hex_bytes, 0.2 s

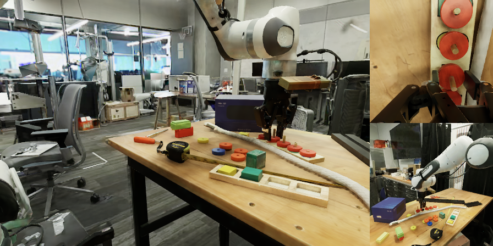R 262 188 671, 1 100 2, -93 2 -36, 35. Camera 220, 0 21 98, 100 1 0

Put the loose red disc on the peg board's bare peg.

80080080080080080067D
